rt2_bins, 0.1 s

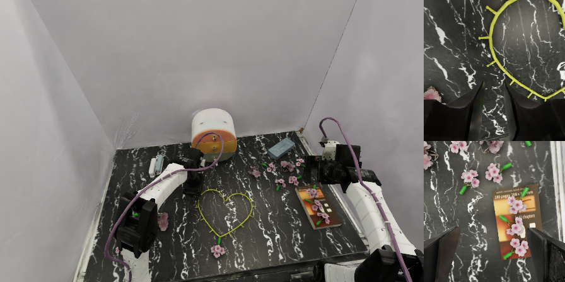R 331 -373 208, 69 -5 -72, -9 -100 -3, 89. L 358 114 93, 23 -13 -96, -28 -96 7, 24. Camera -93 58 892, 69 -4 -72, -8 -100 -3

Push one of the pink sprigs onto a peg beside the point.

0 128 128 128 129 128 127 0 128 128 127 129 128 135 187
